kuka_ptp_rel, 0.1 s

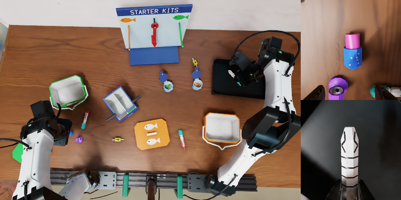R joints -17 132 117 -70 -8 -54, 455 -376 94, 12 11 -99, 60 -80 -1, 12. L joints 26 78 45 -53 -8 -58, 192 376 82, 1 17 -98, 100 -10 -1, 45. Camera 145 6 874, 25 1 -97, 3 -100 0

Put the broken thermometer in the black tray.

R: PTP_REL {A1 -0.55, A2 1.10, A3 1.34, A4 -0.45, A5 0.05, A6 0.38}
R: GRIP(0.0)
L: GRIP(46.2)
